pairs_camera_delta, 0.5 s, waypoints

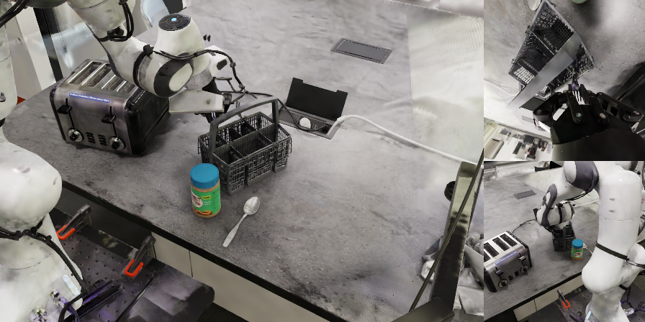R -76 -120 1227, 20 52 83, -97 1 23, 25. Camera 870, 0 -75 -66

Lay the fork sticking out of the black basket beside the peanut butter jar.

position x=+0 y=+0 z=+1 rotation rx=+0.5 ry=-0.1 rz=-0.7 grip=-25
